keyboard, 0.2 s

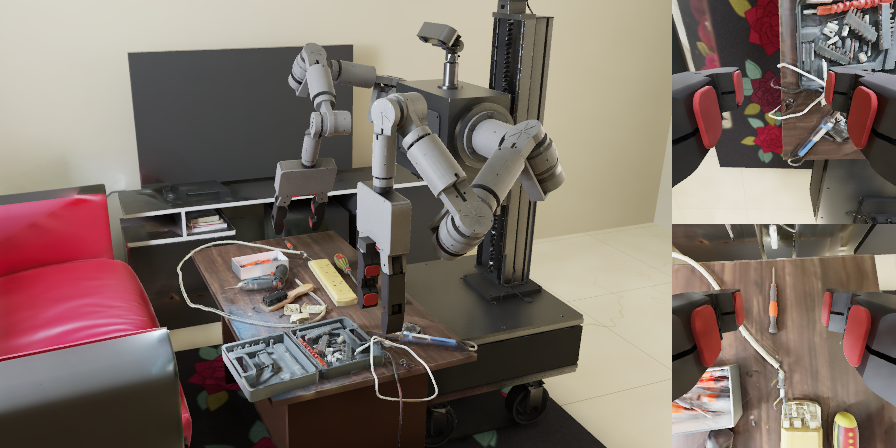R -131 785 2132, -16 86 48, 95 1 31, 106. L 96 713 1369, -1 100 0, -31 0 95, 106. Camera 870, 0 34 94, 100 0 0

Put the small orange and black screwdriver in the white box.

R> a3 f1 w2
